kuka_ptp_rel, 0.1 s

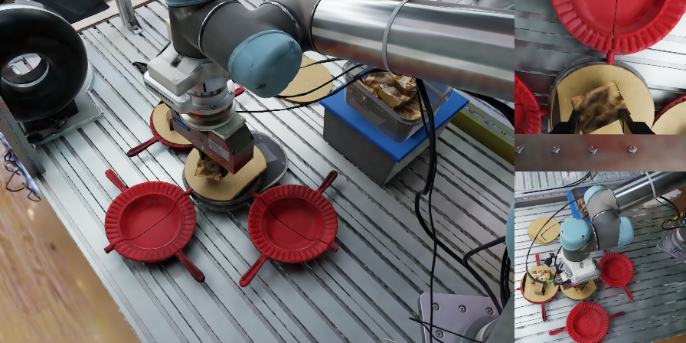R joints 2 -77 96 -110 -90 265, 554 134 80, 1 0 -100, 99 15 0, 41. Camera 141 399 729, 44 -39 -81, -65 -76 2

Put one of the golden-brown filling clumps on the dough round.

PTP_REL {A1 -0.06, A2 0.20, A3 -0.21, A4 0.23, A5 0.09, A6 -0.06}
GRIP(55.6)
